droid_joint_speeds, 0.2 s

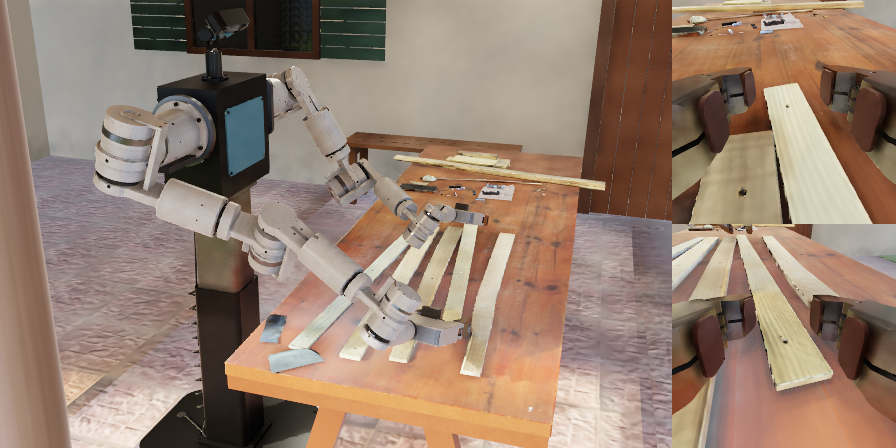R joints 161 -102 19 -27 148 -85 63, 658 -33 27, 18 92 -34, 98 -20 -3, 70. L joints -117 -81 143 -59 30 112 -120, 573 743 32, 10 93 -34, 99 -12 -4, 82. Camera 945 -1676 888, -32 88 -34, 94 34 0

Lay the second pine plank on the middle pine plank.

[-0.01, 0.01, 0.00, 0.03, 0.00, 0.01, 0.00, 0.33, 0.00, 0.00, 0.00, 0.01, 0.00, -0.01, 0.00, 0.24]
